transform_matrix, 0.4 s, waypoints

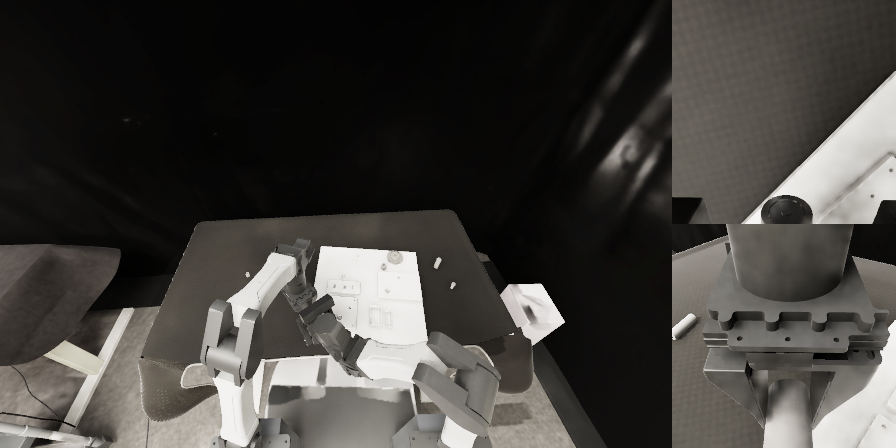R 303 102 63, 75 53 -40, 58 -82 0, 53. L 336 121 75, 7 4 -100, 56 -83 1, 30. Camera -58 20 865, 70 0 -72, -2 -100 -2
right matrix: 0.321 0.579 0.749 0.303 0.232 -0.815 0.531 0.102 0.918 0.004 -0.396 0.063; gripper: 0.053
left matrix: 0.823 0.564 0.071 0.336 0.562 -0.826 0.041 0.121 0.082 0.006 -0.997 0.075; gripper: 0.030

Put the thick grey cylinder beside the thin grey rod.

right matrix: 0.406 0.391 0.826 0.378 0.173 -0.920 0.351 -0.038 0.897 0.001 -0.441 0.103; gripper: 0.039
left matrix: 0.930 0.358 0.081 0.364 0.356 -0.934 0.039 0.214 0.090 -0.007 -0.996 0.104; gripper: 0.000
